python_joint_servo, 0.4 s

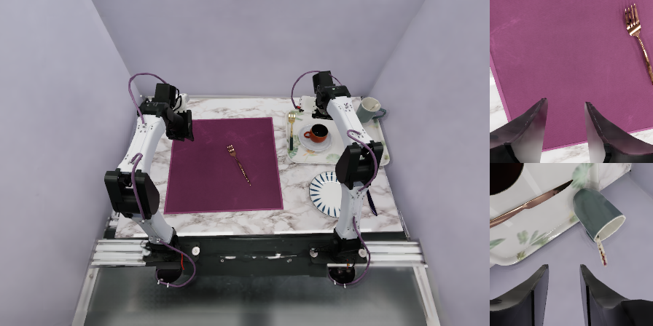R joints 8 125 123 -61 26 -72, 509 -333 186, 45 -37 -81, 83 -16 54, 29. L joints -4 98 94 -58 9 -5, 386 256 191, 46 -18 -87, -5 -98 18, 36. Camera -158 32 947, 49 0 -87, 1 -100 0
right.servo_j([0.144, 2.179, 2.139, -1.072, 0.455, -1.254])
right.gripper.move(0.029)
left.servo_j([-0.069, 1.712, 1.645, -1.011, 0.157, -0.093])
left.gripper.move(0.036)

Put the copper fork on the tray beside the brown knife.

right.servo_j([0.266, 2.092, 1.943, -0.948, 0.382, -0.937])
right.gripper.move(0.030)
